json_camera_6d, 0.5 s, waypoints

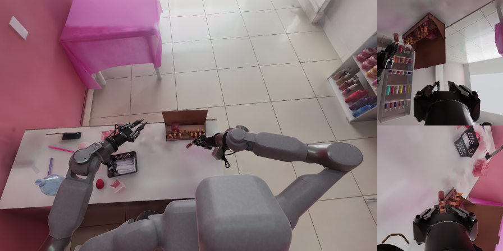R 28 94 995, -60 11 79, -65 -64 -40, 14. L -209 -18 860, 60 -54 59, -77 -58 26, 21. Camera 1045, -1 -43 -90
{"right": {"position": [0.028, 0.094, 0.995], "rotation": [-0.467, 0.757, -0.458, -0.653, -0.644, -0.399], "gripper": 0.014}, "left": {"position": [-0.209, -0.018, 0.860], "rotation": [-0.199, 0.616, 0.762, -0.775, -0.575, 0.263], "gripper": 0.021}}

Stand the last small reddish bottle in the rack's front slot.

{"right": {"position": [-0.010, 0.072, 1.007], "rotation": [-0.223, 0.974, 0.026, -0.885, -0.192, -0.425], "gripper": 0.000}, "left": {"position": [-0.209, -0.017, 0.860], "rotation": [-0.198, 0.616, 0.762, -0.775, -0.575, 0.263], "gripper": 0.020}}
